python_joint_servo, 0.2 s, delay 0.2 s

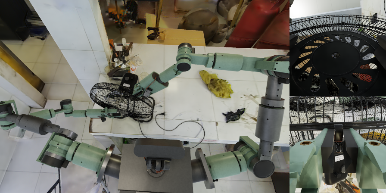R joints 43 76 -7 -84 133 52 -87, 317 105 464, 5 58 -81, 14 80 58, 9. L joints -91 -19 -54 119 -11 48 -127, 283 223 265, 3 -99 11, 14 -10 -98, 75. Camera -114 37 1235, 47 3 -88, 6 -100 0
right.servo_j([0.747, 1.325, -0.130, -1.464, 2.315, 0.899, -1.524])
right.gripper.move(0.009)
left.servo_j([-1.588, -0.324, -0.951, 2.074, -0.189, 0.846, -2.211])
left.gripper.move(0.075)

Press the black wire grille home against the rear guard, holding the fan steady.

right.servo_j([0.747, 1.326, -0.129, -1.463, 2.316, 0.899, -1.528])
right.gripper.move(0.000)
left.servo_j([-1.597, -0.326, -0.949, 2.069, -0.184, 0.849, -2.227])
